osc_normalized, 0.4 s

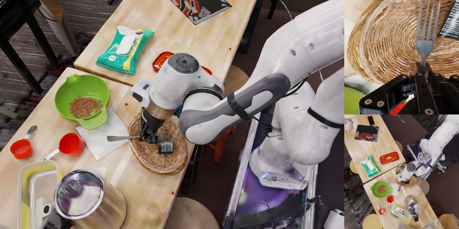R 435 143 62, 31 19 -93, -53 85 0, 7. Camera 215 482 848, 17 -49 -86, -95 -33 -1

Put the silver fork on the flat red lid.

[0.006, -0.011, 0.281, 0.000, 0.000, 0.000, 0.99]
